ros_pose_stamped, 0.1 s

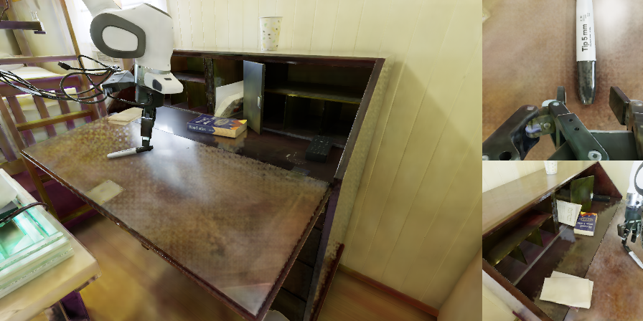R 378 -85 18, -13 22 -97, 69 72 8, 49. Camera -6 -693 294, 73 50 -47, 56 -83 0
pose: {position: {x: 0.3780, y: -0.0849, z: 0.0177}, orientation: {x: -0.362, y: -0.923, z: -0.082, w: 0.100}}
gripper: {position: 0.0488}

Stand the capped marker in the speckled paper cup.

pose: {position: {x: 0.3785, y: -0.0785, z: 0.0076}, orientation: {x: -0.346, y: -0.929, z: -0.085, w: 0.099}}
gripper: {position: 0.0491}
